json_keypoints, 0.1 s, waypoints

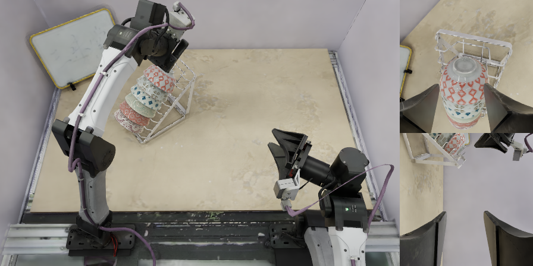R 189 -180 281, 51 85 -10, 19 0 98, 50. L 464 113 294, 65 -28 -71, -60 -76 -25, 59. Camera -165 15 963, 48 -1 -87, 0 -100 1
{"right": {"points": [128.2, -282.9, 292.6, 182.7, -180.4, 246.3, 196.1, -180.3, 315.2]}, "left": {"points": [386.2, 146.1, 379.6, 440.1, 82.7, 284.5, 487.4, 143.2, 304.0]}}

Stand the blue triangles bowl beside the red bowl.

{"right": {"points": [127.6, -283.0, 293.0, 182.0, -180.5, 246.4, 195.9, -180.6, 314.7]}, "left": {"points": [379.4, 148.3, 378.7, 432.3, 85.7, 282.5, 479.3, 147.5, 301.2]}}
